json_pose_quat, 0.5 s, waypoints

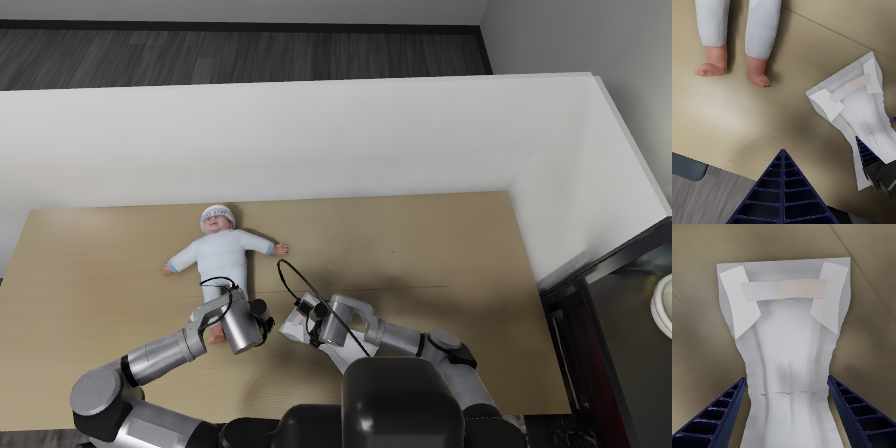R 333 104 66, 17 24 -96, 82 -57 0, 80. L 287 286 213, 16 8 -98, 43 -90 0, 0. Camera 70 58 1257, 48 0 -88, 0 -100 0
{"right": {"position": [0.333, 0.104, 0.066], "rotation": [0.070, -0.877, -0.457, -0.131], "gripper": 0.080}, "left": {"position": [0.287, 0.286, 0.213], "rotation": [0.021, -0.972, -0.218, -0.086], "gripper": 0.000}}

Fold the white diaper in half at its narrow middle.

{"right": {"position": [0.339, 0.110, 0.046], "rotation": [0.065, -0.876, -0.462, -0.124], "gripper": 0.084}, "left": {"rotation": [0.020, -0.972, -0.217, -0.086]}}
